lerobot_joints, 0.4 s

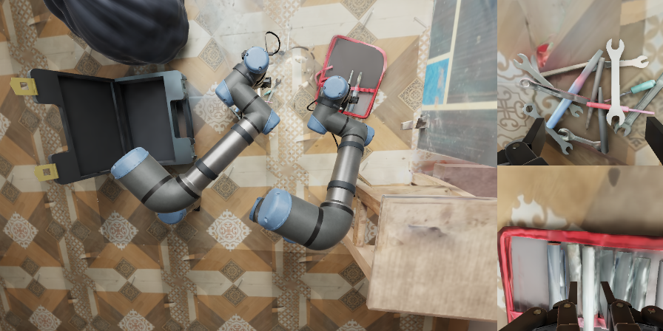R joints 72 -65 106 -135 -110 168, 576 -424 56, -4 -34 -94, 12 93 -34, 22. L joints 51 -57 75 -96 -89 -48, 584 -21 127, -16 14 -98, 12 -98 -16, 88. Camera 470 -143 1175, -21 9 -97, 10 -99 -12
{"right_j1.pos": 71.6, "right_j2.pos": -65.4, "right_j3.pos": 106.4, "right_j4.pos": -134.9, "right_j5.pos": -109.7, "right_j6.pos": 167.6, "right_grip.pos": 25, "left_j1.pos": 50.8, "left_j2.pos": -57.1, "left_j3.pos": 74.9, "left_j4.pos": -95.5, "left_j5.pos": -89.0, "left_j6.pos": -47.7, "left_grip.pos": 100}

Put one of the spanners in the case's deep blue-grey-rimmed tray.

{"right_j1.pos": 71.6, "right_j2.pos": -65.4, "right_j3.pos": 106.4, "right_j4.pos": -134.9, "right_j5.pos": -109.7, "right_j6.pos": 167.6, "right_grip.pos": 25, "left_j1.pos": 48.9, "left_j2.pos": -50.3, "left_j3.pos": 71.0, "left_j4.pos": -94.4, "left_j5.pos": -90.2, "left_j6.pos": -50.7, "left_grip.pos": 100}
